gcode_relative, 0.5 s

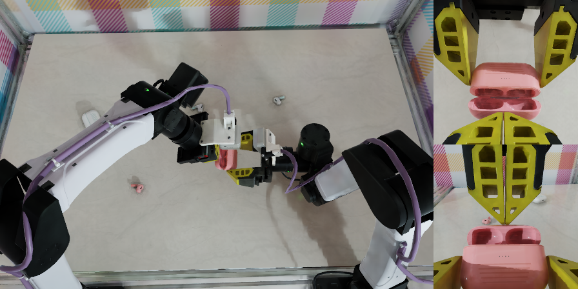R 288 -39 103, 9 99 -7, 100 -9 -1, 60. L 293 1 130, -5 -51 -86, -100 7 2, 0. Camera -6 2 812, 42 -1 -91, -3 -100 -1

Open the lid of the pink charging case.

T1 G91 G1 X0.3 Y0.1 Z0.0 A0.0 B0.0 C0.0 S19.6
T2 G91 G1 X-0.4 Y0.0 Z-0.8 A0.2 B0.0 C0.0 S0.0
